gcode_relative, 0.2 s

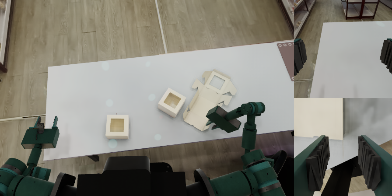R 328 -408 91, 3 29 -96, -55 -79 -26, 31. L 353 465 185, 93 -1 -37, 0 -100 2, 80. Camera -43 -43 1385, 39 -1 -92, -2 -100 0

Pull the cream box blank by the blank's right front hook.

T1 G91 G1 X1.4 Y0.5 Z-4.4 A0.0 B0.0 C0.0 S28.6
